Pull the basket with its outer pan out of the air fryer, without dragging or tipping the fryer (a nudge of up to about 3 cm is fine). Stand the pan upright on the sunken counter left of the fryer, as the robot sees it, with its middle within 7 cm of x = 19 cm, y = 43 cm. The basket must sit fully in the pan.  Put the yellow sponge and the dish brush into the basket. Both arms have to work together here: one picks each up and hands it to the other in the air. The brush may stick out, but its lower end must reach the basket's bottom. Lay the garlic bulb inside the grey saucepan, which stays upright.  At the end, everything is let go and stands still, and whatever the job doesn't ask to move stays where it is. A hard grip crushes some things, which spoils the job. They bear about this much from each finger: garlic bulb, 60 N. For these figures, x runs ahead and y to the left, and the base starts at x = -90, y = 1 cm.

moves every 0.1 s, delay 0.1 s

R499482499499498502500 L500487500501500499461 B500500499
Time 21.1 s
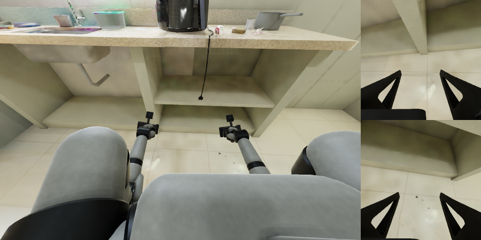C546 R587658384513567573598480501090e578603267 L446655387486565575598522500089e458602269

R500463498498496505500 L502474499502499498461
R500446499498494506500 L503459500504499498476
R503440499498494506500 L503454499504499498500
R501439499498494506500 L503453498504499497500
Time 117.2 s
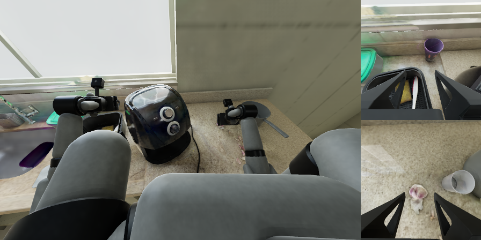C546 R568628374500582558600498503063e572602273 L413591372495557582600500506065e431590259

R496507501
R497507502
R496508501
R497508500
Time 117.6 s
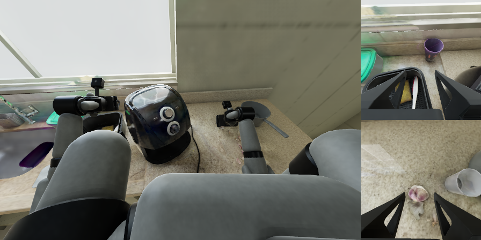C546 R567631375499582558600499504063e571603272 L413591372495557582600500506065e431590259

R498507501
R498508501
R498506500
R498503500
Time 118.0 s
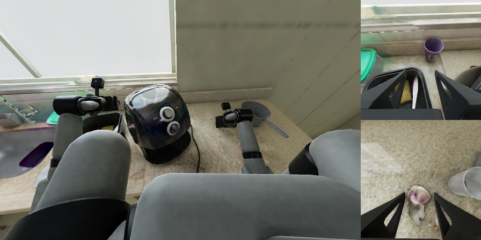C546 R567634376499582558600499504063e571603272 L413591372495557582600500506065e431590259

hold
Re495501499
Re495501499
R497499499
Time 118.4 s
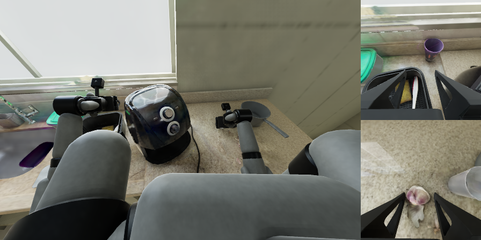C546 R568635376500582558600498504063e570603272 L413591372495557582600500506065e431590259

R497499499
R498499499
hold
hold
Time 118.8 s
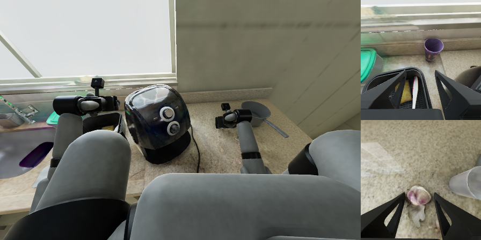C546 R567635376499582557600499504063e570603272 L413591372495557582600500506065e431590259

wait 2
R500499500500500500495
R500499500500500500495
R500499500500500500490
R500499500500500500490
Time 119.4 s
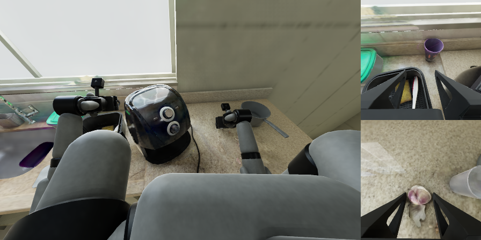C546 R567635375499582557600499504054e569603271 L413591372495557582600500506065e431590259

R500499500500500500490
R500499500500500500490
R500499500500500500490
R500499500500500500490
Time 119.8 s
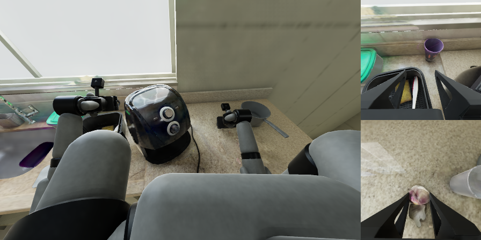C546 R567635375498582557600499504042e569603271 L413591372495557582600500506065e431590259

R500499500500500500495
R500499500500500500495
R500499500500500500495
R500499500500500500505
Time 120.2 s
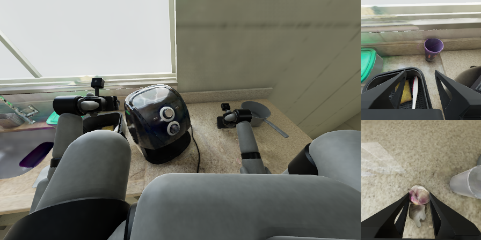C546 R567635375498582557600499504042e569604271 L413591372495557582600500506065e431590259

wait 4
R500483501503500500500
R500467501506501500500
R502456502509501501500
R503455502509502501500
R516460504507504500500
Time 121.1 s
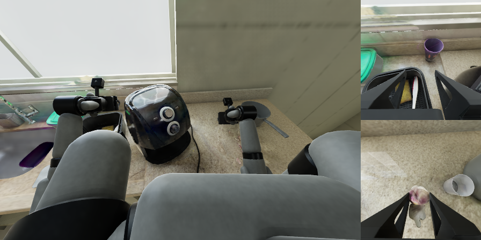C546 R567619376498575566600500503042e569603272 L413591372495557582600500506065e431590259

R525465508505505500500
R534476511503506500500
R533486512501504500500
R533496511498504500500
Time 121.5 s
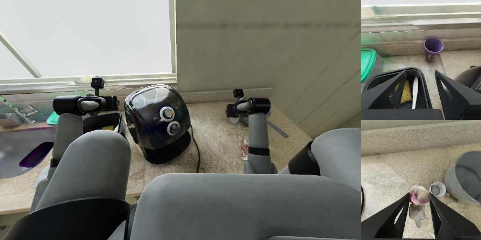C546 R578610379502572569600501496042e571601275 L413591372495557582600500506065e431590259

R536497510498505500500
R535495511499505500500
R536494511499505500500
R536495512499505500500
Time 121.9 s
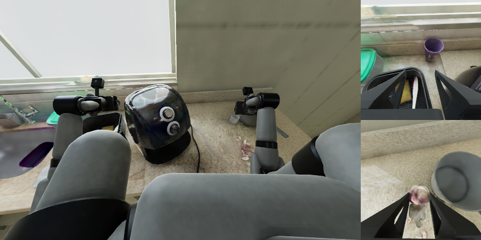C546 R592611382507575565599501489042e576597280 L413591372495557582600500506065e431590259

R537493513499505500500
R536493512499505500500
R535493512500505499500
R532493511500504499500
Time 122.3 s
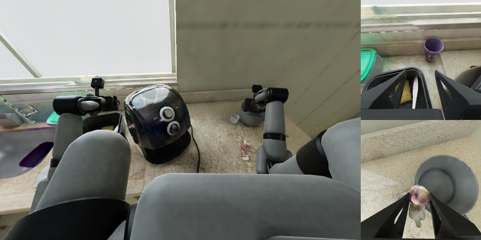C546 R606610387512577563598500481042e581592285 L413591372495557582600500506065e431590259

R527494508499503500500e515484508
R524493507500503500500
R519494505500503499500
R516495504500503498500
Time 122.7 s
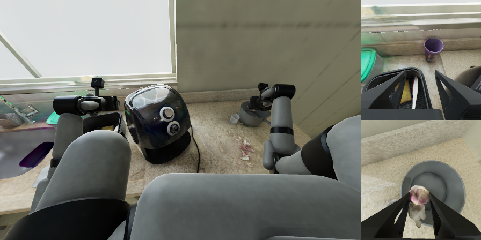C546 R613609389513578562598501479042e585587288 L413591372495557582600500506065e431590259

R515496504
R516496503
R515495502500502499500
R513496502
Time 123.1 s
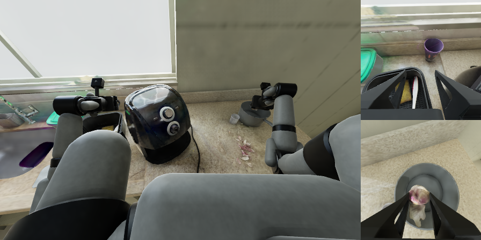C546 R617609390515578561597500477042e586585289 L413591372495557582600500506065e431590259

R511495503501502500500
R512496503
R510496502e507493501
R506496501
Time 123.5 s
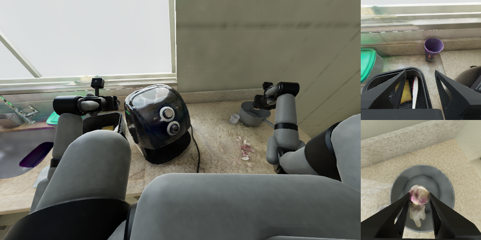C546 R620609391514578561597501476042e587584290 L413591372495557582600500506065e431590259

R506496500
R505497501
R505497501
R505497501
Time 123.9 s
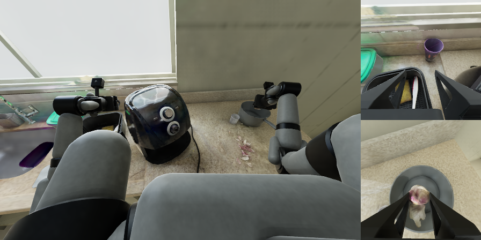C546 R620608391515578561597501475042e588583290 L413591372495557582600500506065e431590259

R503497500
R502498500
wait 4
R502511505495501501500
R505523510490502502500
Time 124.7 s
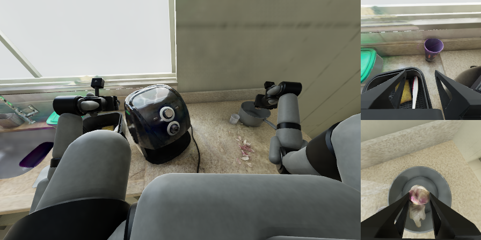C546 R622610392515579559597501474042e588580292 L413591372495557582600500506065e431590259

R504526513489501502500
R503521514491500502500
R499518511495500502500
R496516508
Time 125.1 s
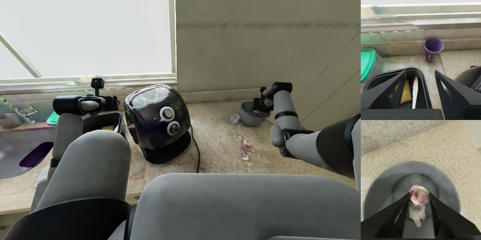C546 R626621395516587547596498471042e588570299 L413591372495557582600500506065e431590259

R495510505
R495513501
R495514502
R494515502499498501500
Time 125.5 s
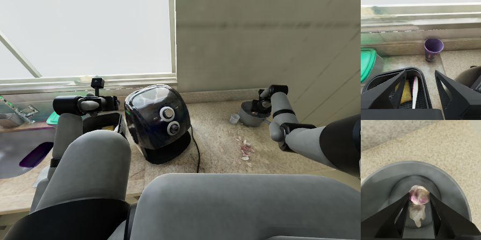C546 R626627396516587547596498471042e587567301 L413591372495557582600500506065e431590259

R494508502e498492505
R495503503
R496503504
R497507502
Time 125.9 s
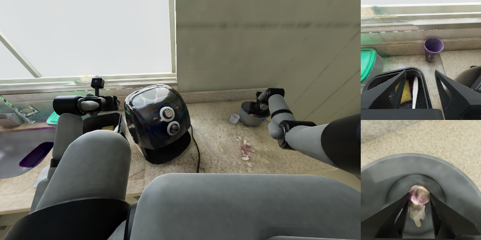C546 R625630397515587547596498472042e586565302 L413591372495557582600500506065e431590259

R497508501
R494507502
R494505503e493482510
R495502503e494483509
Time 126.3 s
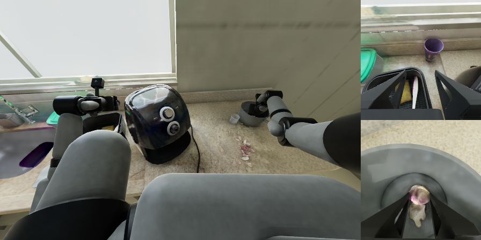C546 R624634397514587547596499473042e586563304 L413591372495557582600500506065e431590259

R499498501e493492506
Re492499504
R498501499e492499504
R495502500e492499504
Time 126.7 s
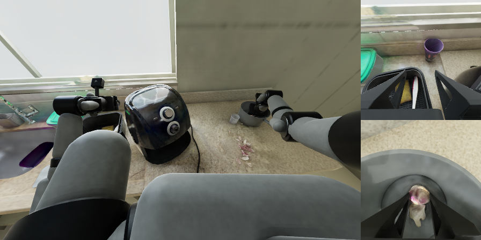C546 R625632398515587547596498472042e586559305 L413591372495557582600500506065e431590259

R496501500e492499504
R498501499e492499504
Re492499504
Re492499504
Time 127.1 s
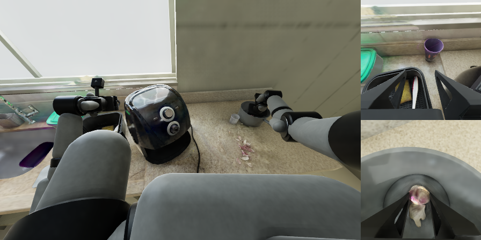C546 R623633398514587547596499473042e586559305 L413591372495557582600500506065e431590259

R501499500e496492504
R502498500499500500516e495491505
R501498499499501500516
R498499501500500501510
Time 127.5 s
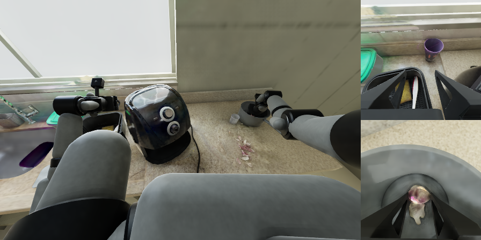C546 R626633397515587546596498472056e586558306 L413591372495557582600500506065e431590259

R495499502
R498499501
hold
hold
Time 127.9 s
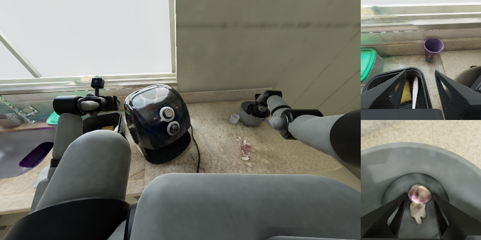C546 R625633397514588546596499473057e586558306 L413591372495557582600500506065e431590259

hold
R500487500
R500476499
R506468497e521517482
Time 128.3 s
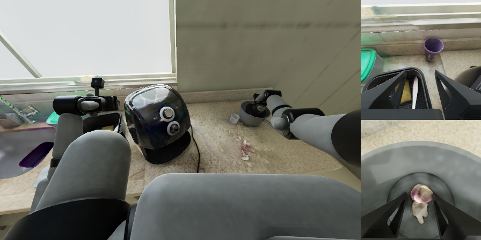C546 R620630398511588547597502475057e588558304 L413591372495557582600500506065e431590259

R515469493500502497500e514516486
R510478489499502498500
R501480489
R501472488505501497500
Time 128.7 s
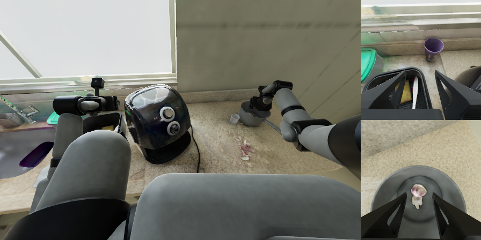C546 R621618396512587548597501474057e593566298 L413591372495557582600500506065e431590259

R503467485511502495500
R502476482510501496500e496542475
R500489481506501497500e489534482
R495496490503500500500
